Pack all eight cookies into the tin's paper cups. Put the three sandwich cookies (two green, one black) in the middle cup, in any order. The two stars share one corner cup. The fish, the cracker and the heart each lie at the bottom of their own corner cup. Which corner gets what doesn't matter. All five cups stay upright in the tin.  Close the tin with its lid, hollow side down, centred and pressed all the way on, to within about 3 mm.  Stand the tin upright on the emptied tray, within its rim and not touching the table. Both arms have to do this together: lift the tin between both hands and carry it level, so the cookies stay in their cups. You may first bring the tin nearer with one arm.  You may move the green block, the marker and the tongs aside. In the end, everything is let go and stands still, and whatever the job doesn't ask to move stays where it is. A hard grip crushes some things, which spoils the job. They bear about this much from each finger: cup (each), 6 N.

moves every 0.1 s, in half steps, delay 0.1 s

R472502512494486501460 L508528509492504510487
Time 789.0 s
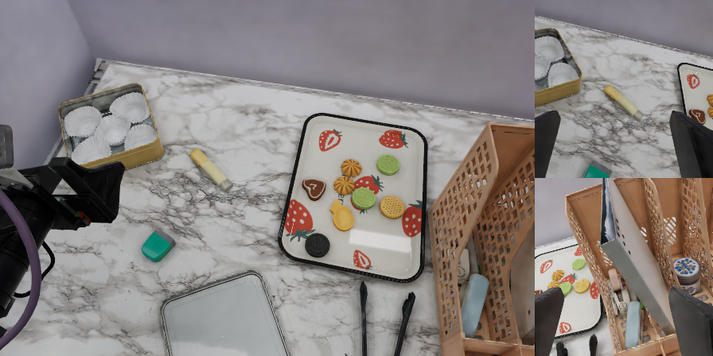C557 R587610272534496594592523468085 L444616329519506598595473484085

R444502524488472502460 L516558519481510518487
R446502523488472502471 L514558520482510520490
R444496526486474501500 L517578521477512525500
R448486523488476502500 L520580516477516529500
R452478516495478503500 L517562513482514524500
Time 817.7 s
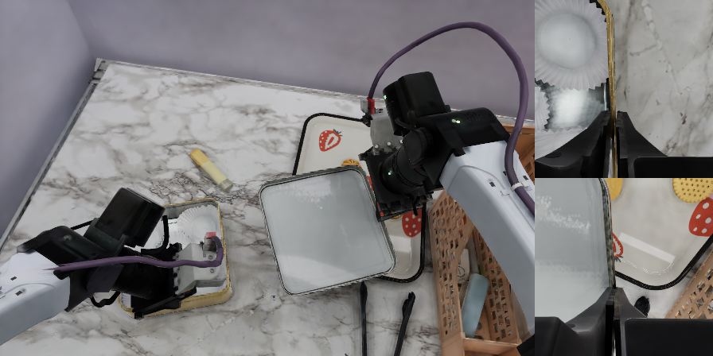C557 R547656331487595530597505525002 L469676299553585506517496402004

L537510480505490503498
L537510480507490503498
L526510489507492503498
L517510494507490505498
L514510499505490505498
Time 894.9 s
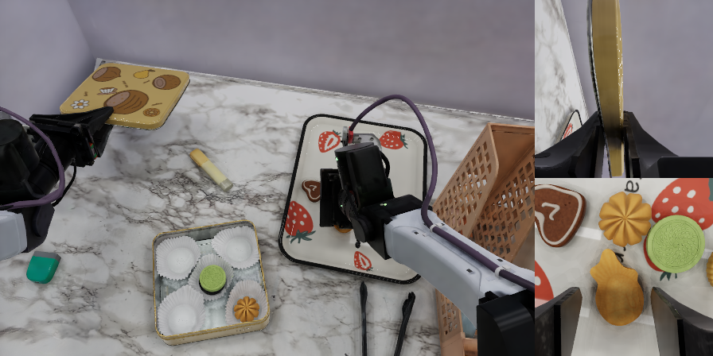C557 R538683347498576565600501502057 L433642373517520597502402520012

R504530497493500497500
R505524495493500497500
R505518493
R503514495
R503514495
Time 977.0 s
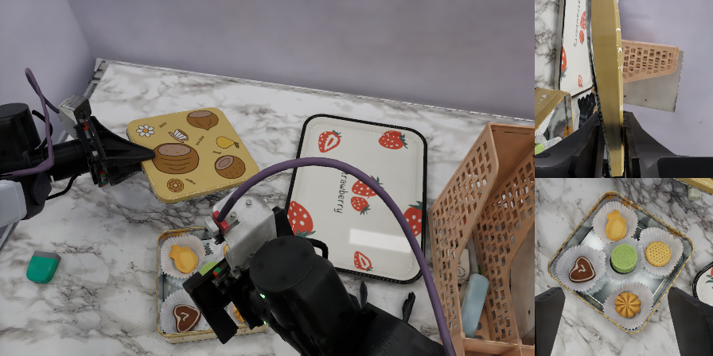C557 R490636300440548564573500569084 L455647354586519547515402510012

R502506502
R502504502
R502504502
R502504502
R502504500
R502504500 L507504472500504500490
R502504500 L515508442500512500490
R502504500 L520512418500516500490
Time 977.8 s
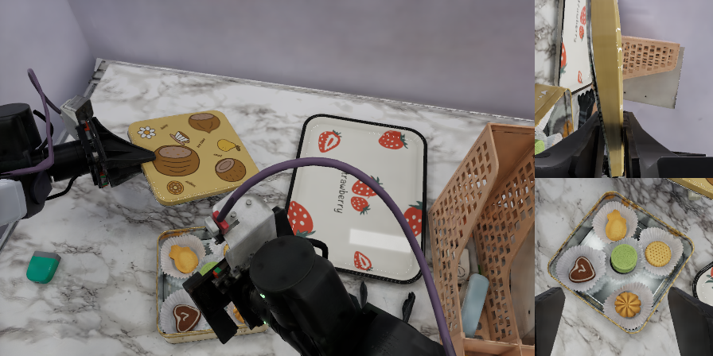C557 R490636300440548564573500569084 L455647353587519545516402510012

R502504500 L526508399500520500490
R502504500 L528500394504522499490
R502504500 L528498396506524499490
R502504500 L528504394504524499490
L526508395502524498490
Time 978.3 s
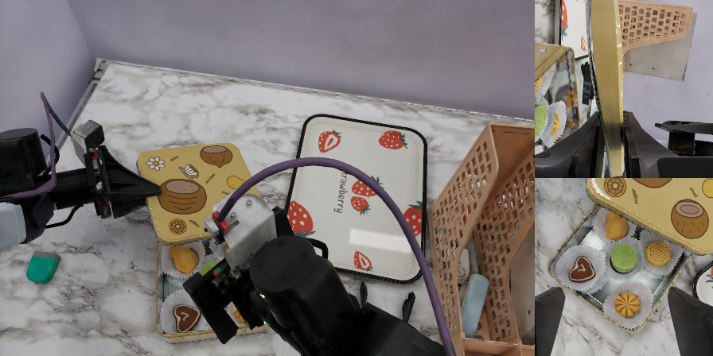C557 R490636300440548564573500569084 L460650337592519535517402509012

L524508397500522498490
L517504421500518498490
L514504430500516498490
L514506436498514498490
L514506436498512498490
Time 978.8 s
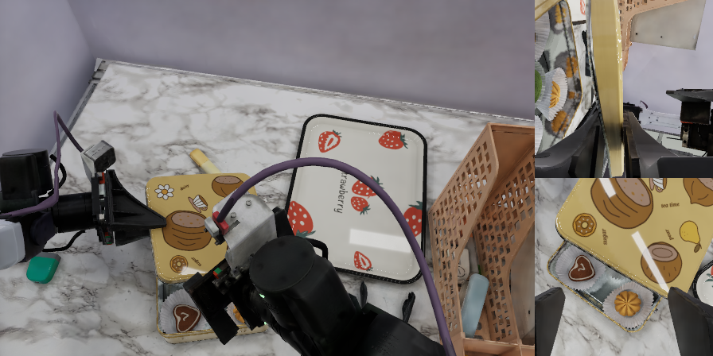C557 R490636300440549563573500569084 L463652325595519525518402506012

L512504440497512496490
L510502447497510496490
L509502453497510496490
L507502456497508496490
L508500458497508496490
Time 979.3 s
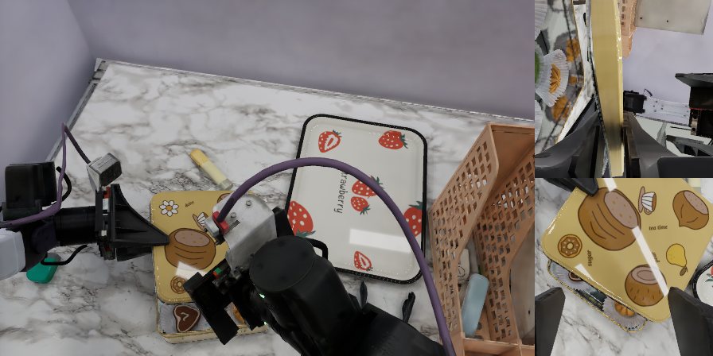C557 R490636300440549563573500569084 L465653318596520521519402505012

L508498458497508496490
L508498460497508496490
L505498464497506495490
L504498469495506495490
L503496475495504495490
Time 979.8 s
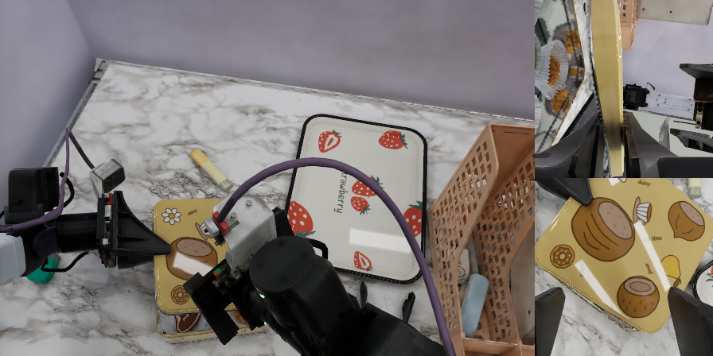C557 R490636300440549563573500569084 L466653315596520518520402504012

L502496479497504495490
L502494479497504495490
L502494481497504496490
L503494483
L502496487
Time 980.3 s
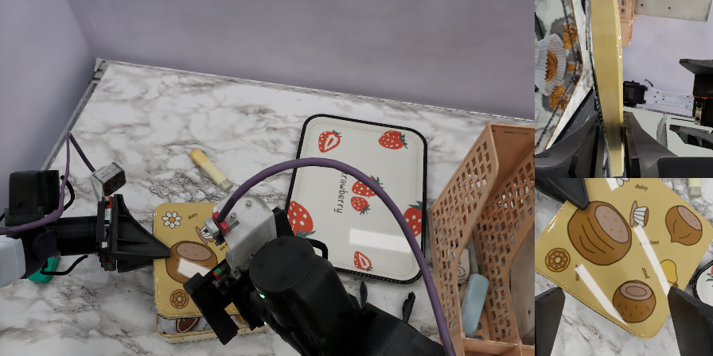C557 R490636300440549563573500569084 L466653313597519517519402505012

L500500492
L501502496
hold
hold
hold
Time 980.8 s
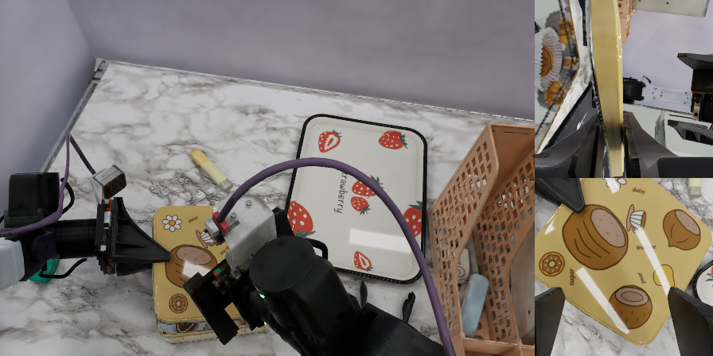C557 R490636300440549563573500568084 L466653312597518516518402505012

hold
L504520507500502500490
L507540515498506500490
L507552515
L503554514
L496540511508502500490
L493536507510500500490
L491536504508500498490
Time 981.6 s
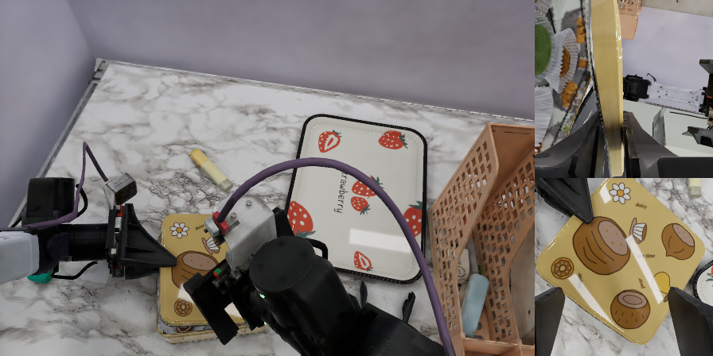C557 R490636300440549563573500568084 L467661313597519512518402508012

L488534502
L486530503
L486526503
L486526503
L487528505495496505490
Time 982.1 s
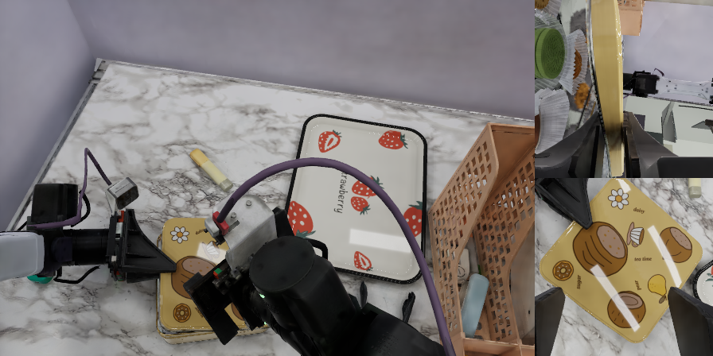C557 R490636300440549563573500568084 L466664312598516511516401501012

L484530503493496506490
L485532505491494506490
L487530505489494506490
L489528504489494508490
L491526506489494508490
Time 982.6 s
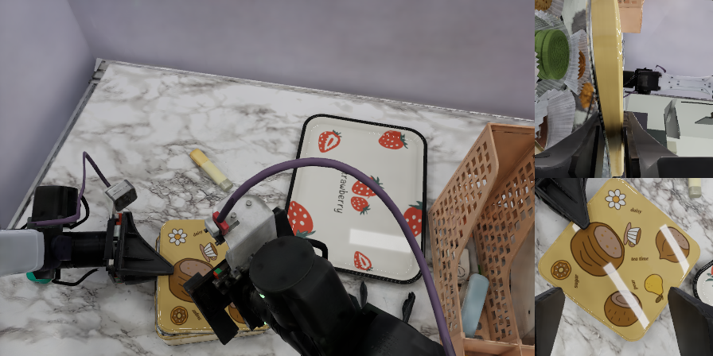C557 R490636300440549563573500568084 L465665311599513510514401499012

L491524506488494511490
L491524508487494509490
L491524508486492509490
L493522507488492511490
L495520505492494510490
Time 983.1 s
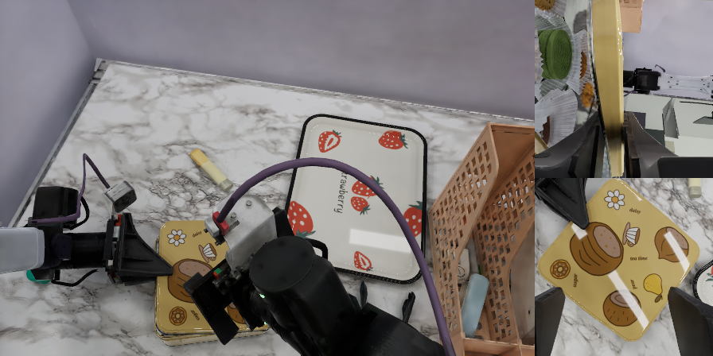C557 R490636300440549563573500568084 L465666312599513510513401500012

L496516503494496509490
L496514503493496507490
L498512502495496505490
hold
hold
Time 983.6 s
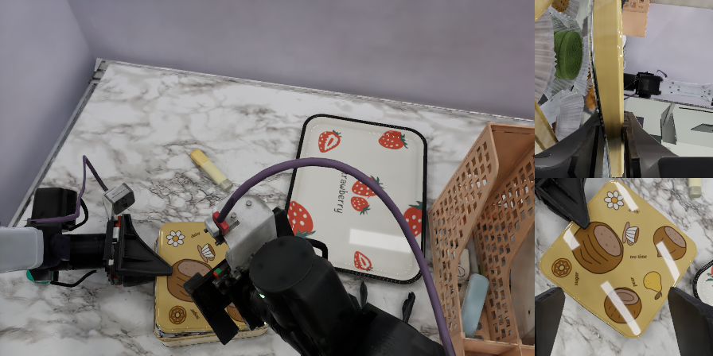C557 R490636300440549563573500568084 L464668312598517512516401505012

hold
hold
hold
hold
hold
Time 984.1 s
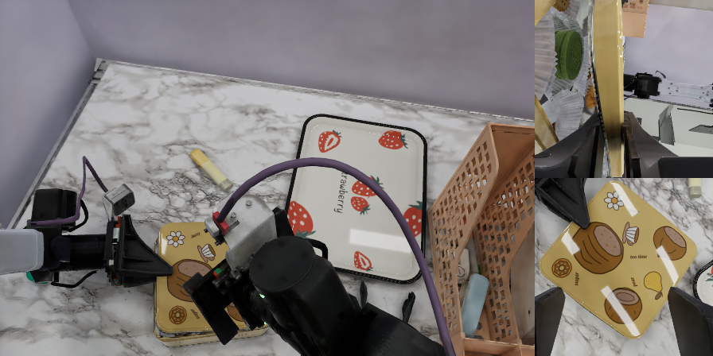C557 R490636300440549563573500568084 L464668312598516512516401505012

hold
L500496500500502502514
L500494500500502502510
L485490499502502500513
L473474497507504493500
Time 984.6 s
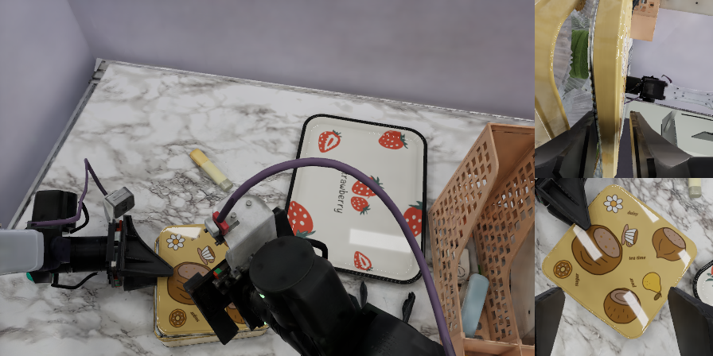C557 R490636300440549563573500568084 L464671312597522513521403508023

R505512497502500502500 L459468498510504490500
R509524494 L455468489508504488500
R520548490507500507500 L458464482507504486500
R526548487513500512500 L463464477507504486500
R519518492515500515500 L476462482509504486500
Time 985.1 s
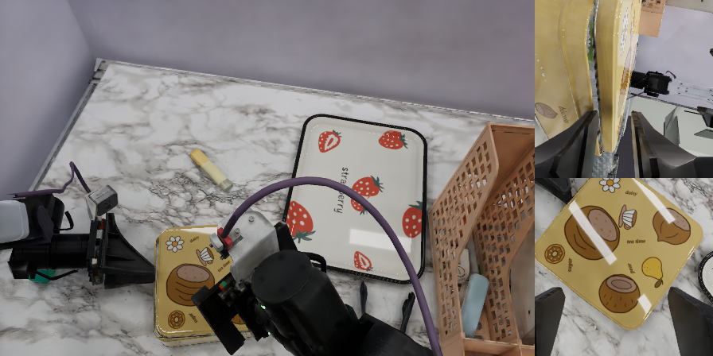C557 R492647297442553562573500568084 L455671312596525512524403509025

R514502499520500520500 L492462489518502490540
R509494504524502526500 L504464497528500496540
R520516498523502524500 L505468503537498501540
R512506500518500519500 L506468509535498499521
R509502504520500520500 L505470515537498501517
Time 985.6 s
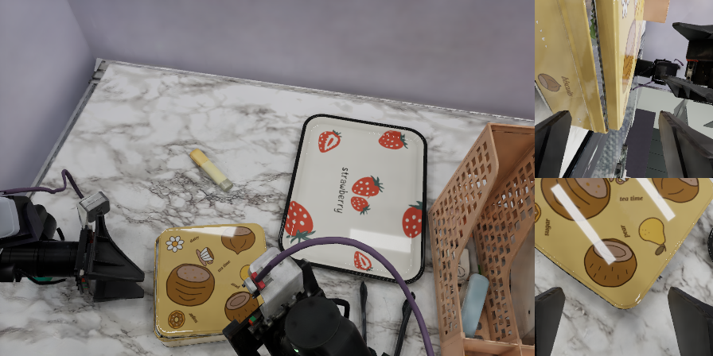C557 R499662293442550564574500567084 L453670308596527510527404502072

R507500505523500522500 L507474515535498501507
R516522499520500520500 L508476511538498505500
R510532500512500510500 L509472513544498507500
R498520511507500507500 L509472514546498507500
R489512515505498503500 L511474514544500503500
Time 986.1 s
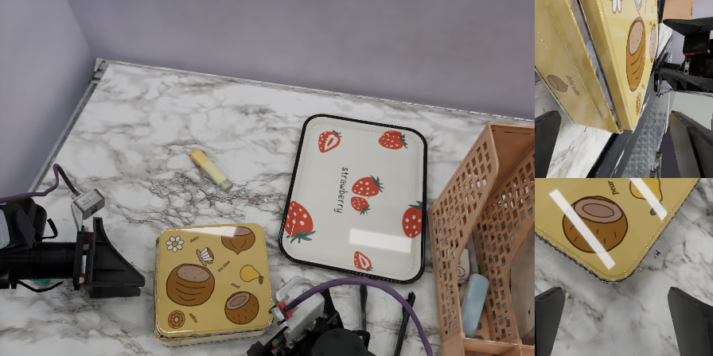C557 R505671290441546566575501566084 L452670307593533514535407488084

R490512512502498500500 L511476514539502502500
R492512510 L511476514535502501500
R491510508502498498500 L513476512533504500500
R490506510 L513472512532504498500
R490502510502498500500 L513472512530504496500
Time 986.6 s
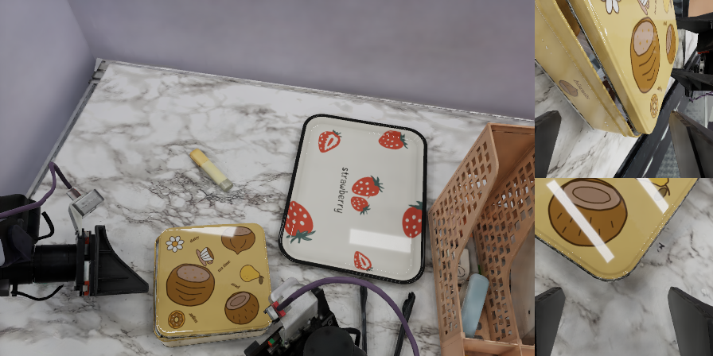C557 R504678291442550565575501566084 L452671307589540521544415471084

R490494510 L512472510523504493500
R490486510505498503500 L513472505533504500500
R488478513507498505500 L515472503542506504500
R488478513507498505500 L516472501551508510500
R488478513507498505500 L516470507558508513500
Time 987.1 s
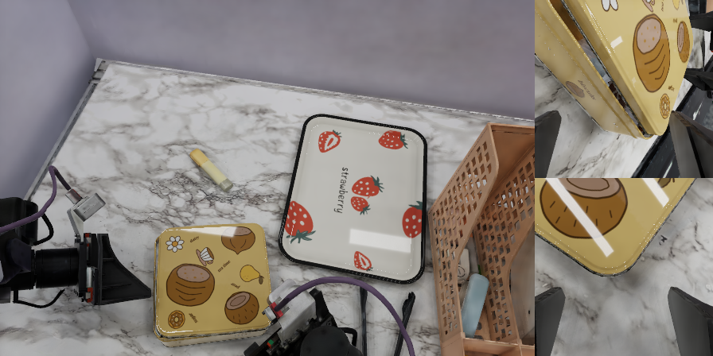C557 R505681291443552564575501566084 L453672306586544525550422462084

R488478513507498505500 L514474509558510515500
R488478513507498505500 L514476507556510515500
R488480511507498505500 L512474510542508508500
R490482510505498503500 L511474512531508500500
R493488507 L511476512519508494500
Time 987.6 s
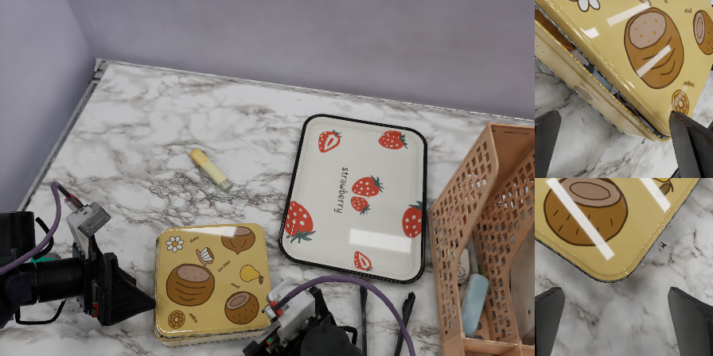C557 R504679292442550564575501567084 L453671305580548535559443443084

R496494503 L514478507514510491500
L515478505512510489500
R504502497 L515478503512510489500
R502502498 L516478501510510490500
R502502498 L516480497508510488500
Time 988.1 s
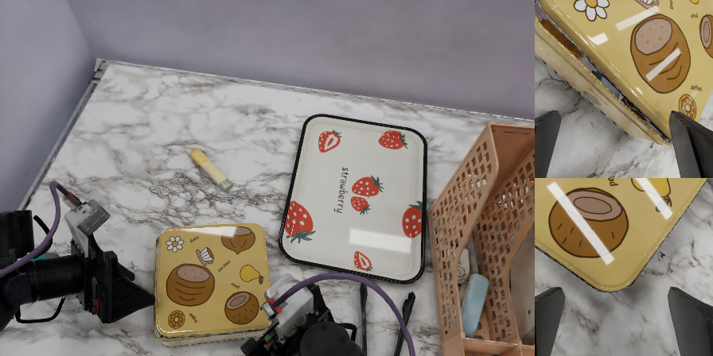C557 R503678293441548565574501567084 L453671307579548537560446441084

R502502498 L513482495506508491500
R502502498 L509486496505506493500
R502502498 L505490497503504495500
R502502498 L502494500
R502502498
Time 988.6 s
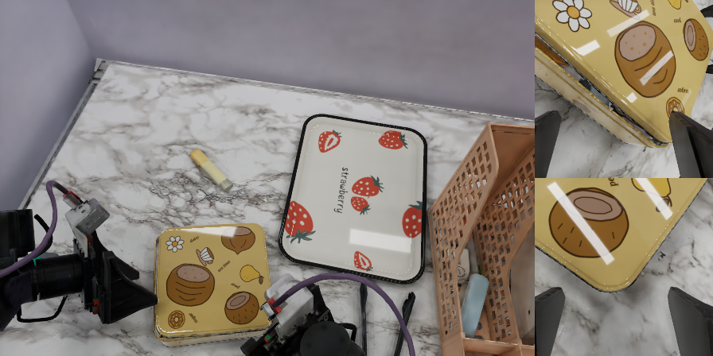C557 R503678293441548565574501567084 L455669307583543536555445438084

R502502498
R504502497
hold
hold
hold
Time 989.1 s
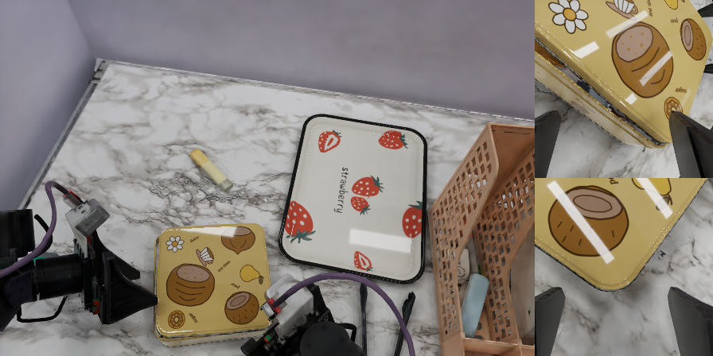C557 R503678293441549565574501567084 L455668306584542535554445437084

hold
hold
R490500502
R479502506
R469502508
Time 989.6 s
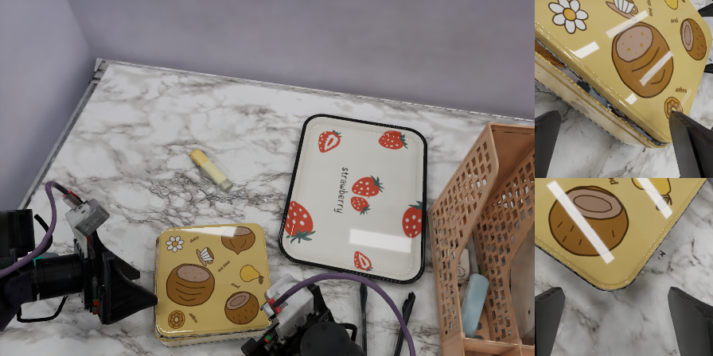C557 R503678293441549565574501567084 L455668306584542535554445436084

R460502512
R457508509
R459512508
R461514510
R461514510
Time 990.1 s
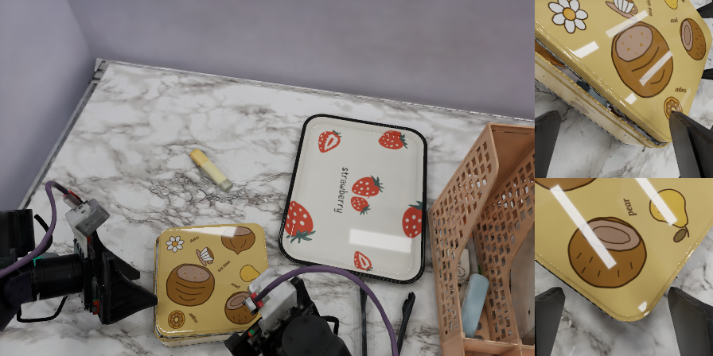C557 R496677295440548564573500569084 L455668306584542535554445437084

R471512506
R480512502
R494520499498506500500 L498514500
R502528500498510500500 L496526501
R510536500498512500500 L496538503
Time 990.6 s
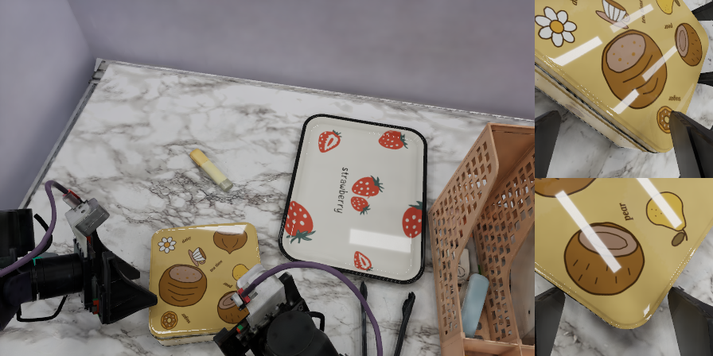C557 R494677296441548565574499568084 L455668307584542535554445436084

R516538499498514500500 L496552501
R521534494498512500500 L497556496
R522530489498510500500 L496554499
R516522491498508500500 L494550501
R509516494498506502500 L493550504
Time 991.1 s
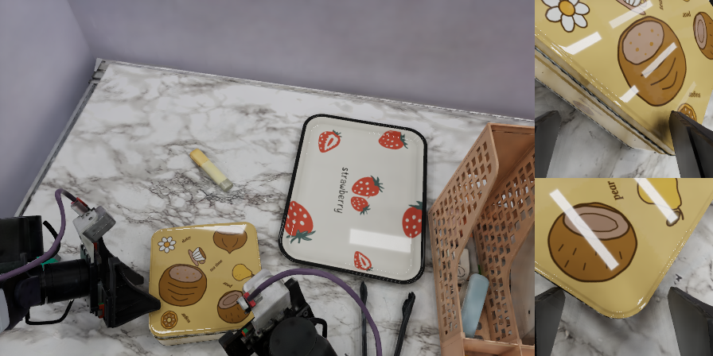C557 R496681296443549566576499565084 L455675306584543534554444437084

R504510497500506502500 L492544502
R504508497501506504500 L491540498501496506500
R504510497500506502500 L493516497501496506500
R504510497 L493508497500496508500
R502510498 L493504497498494509500
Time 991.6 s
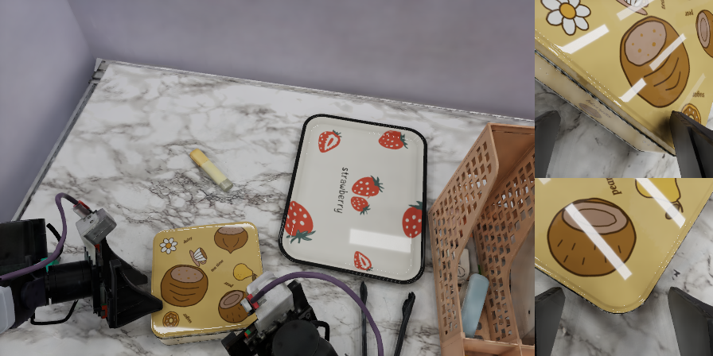C557 R497681295444549567577499564084 L455677307586539533551444435085

R501510496 L493504497498496509500
R501510496 L497500496497496507500
R501510496 L499494496496498503500
R500504500 L500488498
L502484498
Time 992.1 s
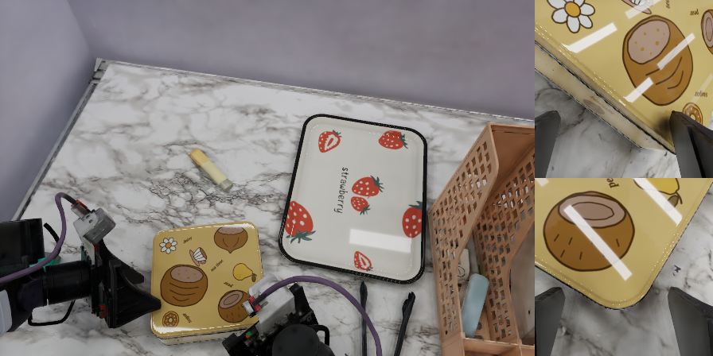C557 R497682295445548568578500563084 L454676308584542535554446436085

L502488498
L503496495
L503502495494498501500
L501504496494498501500
L501504496494498501500
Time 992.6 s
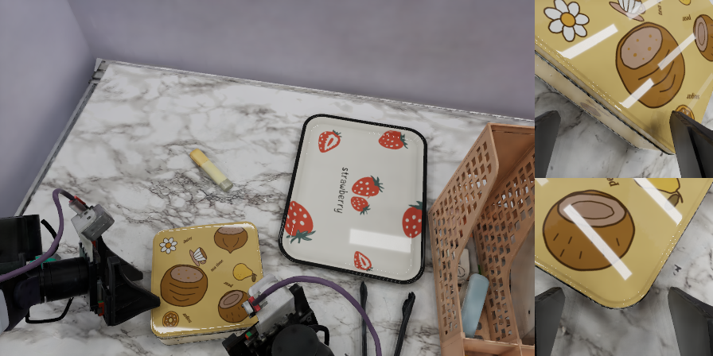C557 R497682295445548568578500563084 L454674308584542536554447435085

L499502496494498499500
hold
hold
hold
hold
